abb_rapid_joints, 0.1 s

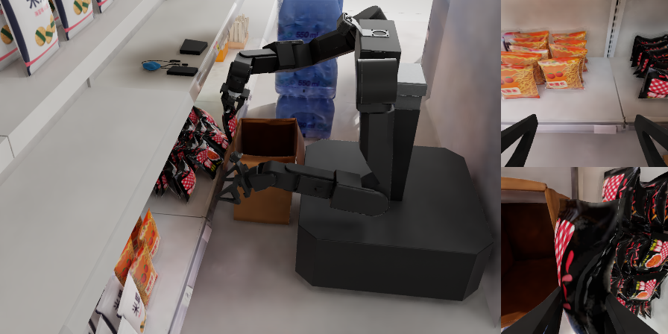R joints -53 30 56 -87 -49 46 90, 473 -134 437, 23 3 -97, 97 0 23, 36. L joints -5 -4 2 104 4 -1 -33, 436 232 363, 91 1 -41, 0 -100 -1, 100. Camera 155 1563 1371, 12 -82 -56, -99 -14 0
T_ROB_R: MoveAbsJ [-53.5,29.6,56.1,-87.2,-48.9,45.9,89.6], vmax, fine, tool0;
T_ROB_R: g_MoveTo 36.1;
T_ROB_L: MoveAbsJ [-5.0,-4.4,1.6,104.1,3.9,-0.7,-33.1], vmax, fine, tool0;
T_ROB_L: g_MoveTo 99.7;

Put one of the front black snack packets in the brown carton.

T_ROB_R: MoveAbsJ [-55.2,35.4,62.9,-94.5,-53.9,40.6,89.0], vmax, fine, tool0;
T_ROB_R: g_MoveTo 34.1;
T_ROB_L: MoveAbsJ [-4.9,-4.5,1.7,104.4,4.0,-0.7,-33.5], vmax, fine, tool0;
T_ROB_L: g_MoveTo 99.4;
